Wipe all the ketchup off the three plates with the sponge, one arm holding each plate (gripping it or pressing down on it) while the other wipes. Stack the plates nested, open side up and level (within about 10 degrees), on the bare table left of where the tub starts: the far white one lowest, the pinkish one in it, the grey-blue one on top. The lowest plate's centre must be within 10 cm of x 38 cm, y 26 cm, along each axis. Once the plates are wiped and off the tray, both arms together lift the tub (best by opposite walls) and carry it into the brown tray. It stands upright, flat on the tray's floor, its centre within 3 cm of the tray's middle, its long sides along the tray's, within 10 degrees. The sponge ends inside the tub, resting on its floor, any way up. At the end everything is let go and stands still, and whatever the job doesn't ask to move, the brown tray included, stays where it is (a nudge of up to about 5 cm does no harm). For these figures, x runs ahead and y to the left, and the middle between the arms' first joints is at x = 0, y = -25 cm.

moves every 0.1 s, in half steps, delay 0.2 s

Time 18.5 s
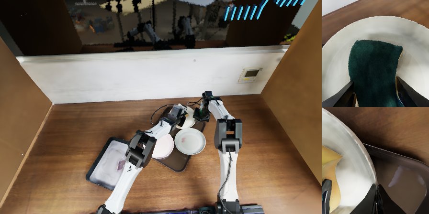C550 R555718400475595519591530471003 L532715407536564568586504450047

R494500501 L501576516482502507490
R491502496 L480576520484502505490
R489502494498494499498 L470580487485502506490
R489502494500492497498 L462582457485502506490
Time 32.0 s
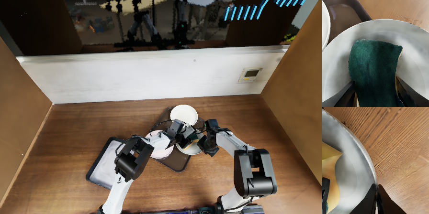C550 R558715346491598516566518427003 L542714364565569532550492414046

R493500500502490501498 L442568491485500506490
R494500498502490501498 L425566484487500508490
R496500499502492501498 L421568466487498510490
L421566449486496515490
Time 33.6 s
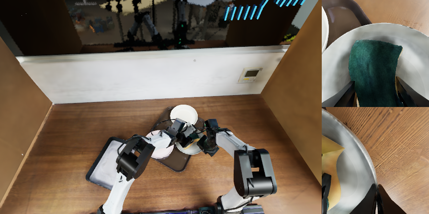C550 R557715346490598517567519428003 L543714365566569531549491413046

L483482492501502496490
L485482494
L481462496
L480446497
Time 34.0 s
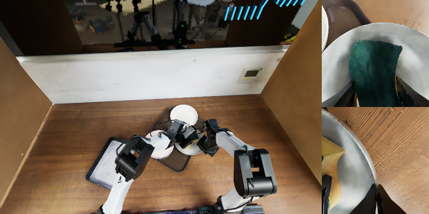C550 R557715345490598516568519429003 L542714364567567531549492413046

L480432500
L485428506505502494490
L490434510506502492490
L491434516507502490490
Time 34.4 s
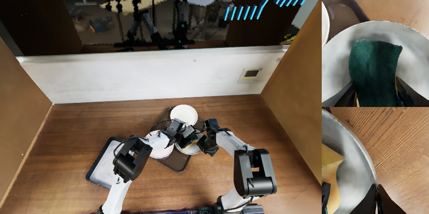C550 R557715346489598516568519430003 L540712362566570529549490414046

L488438516506502492490
L487438518508502493490
L487436518509502492490
L488436519509502492490
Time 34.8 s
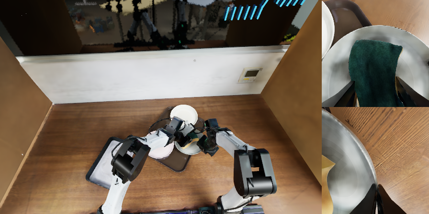C550 R557715346489598516568519430003 L539709363566570529549489414046

L488436516509502492490
L488438516509502492490
L490442513509502492490
L492448511508502493490
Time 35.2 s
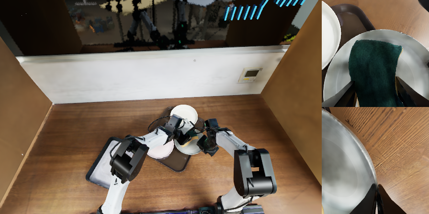C550 R557715346489598516568519430003 L538706364566569529550490414046

L493452510508502493490
L494454508508502493490
L494454508508502493490
L494454508506502492490
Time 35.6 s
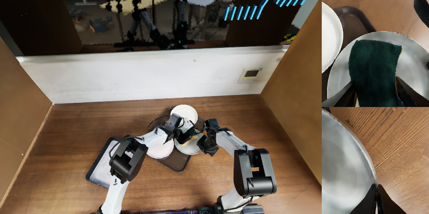C550 R557715346489598516568519430003 L538705365566569529549490414046

L494460508506502492490
L496476505504502495490
L500494500
hold
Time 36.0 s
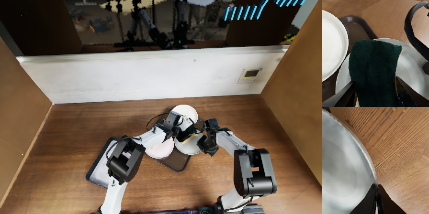C550 R557715346489598516568519430003 L537700366568567531549491413046

L501504498
L500504500
L500504500
L500504500
L500504500
L500504500
L500504500
L500504500
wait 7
R500502500500500500518
R500502500500500500518
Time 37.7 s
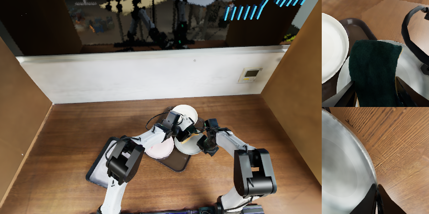C550 R557715346489598516568519430003 L537699366569566531548491413046

R500502500500500500512
hold
hold
hold
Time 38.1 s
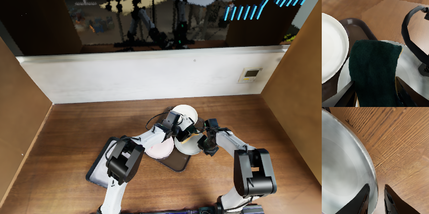C550 R557715346489598516568519430019 L537699366569566531548491413046

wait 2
R502472497
R503444492
R504422498 L470502500500492503490
R504408508513500500500 L439502502500486503490
R503422510513500500500 L432502501499484504490
R478446506510498503500 L418492504501480506490
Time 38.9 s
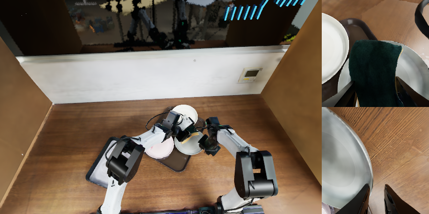C550 R557709343489599511568516429019 L536699366568566531549491413046

R453464503508496503500 L414484501504478505490
R436468499506494505500 L404486498504476505490
R444470498506496505500 L426490500504482505490
R443474500506498505500 L424498498504480505490
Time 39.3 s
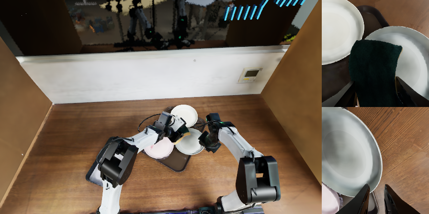C550 R556703344489598514569518430019 L526700366564568536555491417046

R434478498505498506500 L419504495502480507490
R420480498507494508500 L404508491500476507490
R438482499507498508500 L424502496501480506490
R439488502507498508511 L425502494504480505490
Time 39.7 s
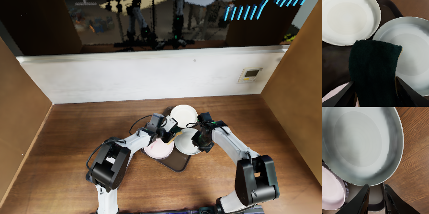C550 R545701344486598515573520434019 L513700366558569543564494423046

R432494504506498509511 L420508490502478507490
R416498502504496508505 L405514487501474508490
R436500499502498507500 L426510492501478506490
R438510499502498507500 L434510491501482506490
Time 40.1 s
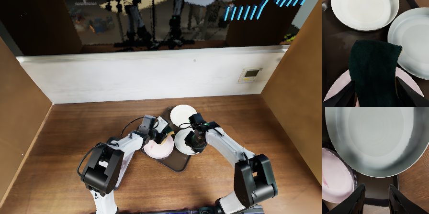C550 R535701344483597517575524438030 L501701366552570549571496430046

R440514500502500507500 L441510489501484506490
R436522495500498507500 L440512487501484506490
R446522492 L446510489501484506490
R463516493 L463506490502488504490
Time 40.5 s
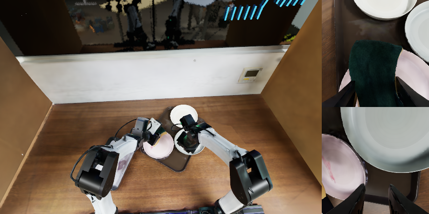C550 R526703345480596518576527441030 L491703366546571554577498436046

R470516490498500503500 L476504489500492503490
R473516493 L483500490
R474518491 L484500491
R477520488 L486500489
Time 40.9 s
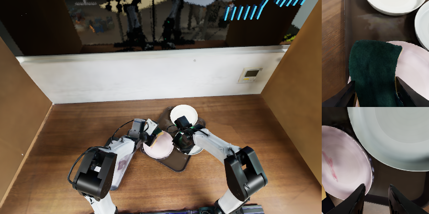C550 R520705345478596519576528442030 L487704366543571556580499439046

R478518489 L487500490
R480520487496500502500 L490500493
R480520487 L492502497
R482518484 L495504496
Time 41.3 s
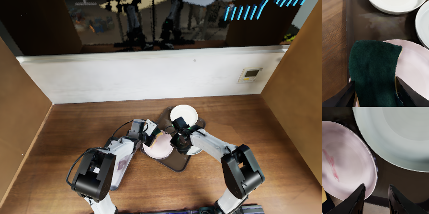C550 R517707346478596519577529443030 L486704365542571557580500440046

R486516482
R491512486
R494512485
R494512485
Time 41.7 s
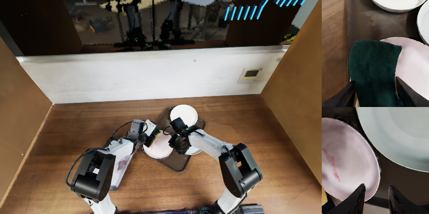C550 R516708346477595519577530443030 L485704365541571557581500441046

R494512485
R495512486
R500512487
R502508491
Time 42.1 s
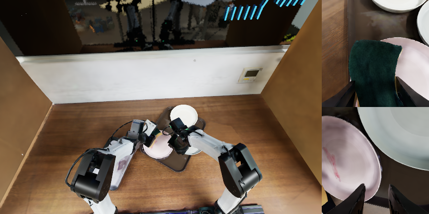C550 R515708345477595519576530443030 L485704365541571557581500441046

R501504496
hold
hold
hold
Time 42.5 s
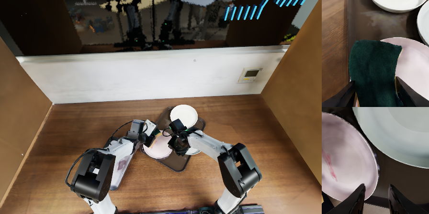C550 R515709344477596517576529442030 L485704365541571557581500441046

R498514496503498502500
R496528492504498505500
R498526489
R496520495
R492516504
R494520505
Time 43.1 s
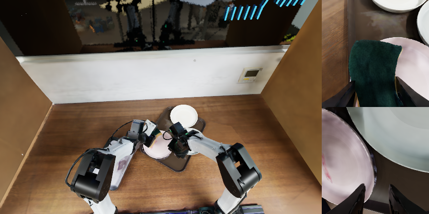C550 R514713343475595519576531443030 L485704365541571557581500441046

R495520504
R495516504
R495514504
R494514505
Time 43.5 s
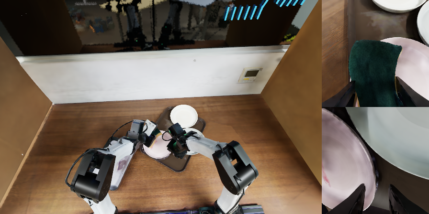C550 R513716344475595519576531443030 L485704365541571557581500441046

R496514505
R498510503
R500504503
hold
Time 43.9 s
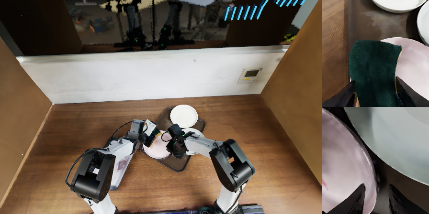C550 R512719345475595518576531443030 L485704365541571557581500441046

hold
hold
R499500502500500500471 L522516487502500501490
R502500501500500500471 L542534474502500504490
R499500502500500500491 L549544464500500507490
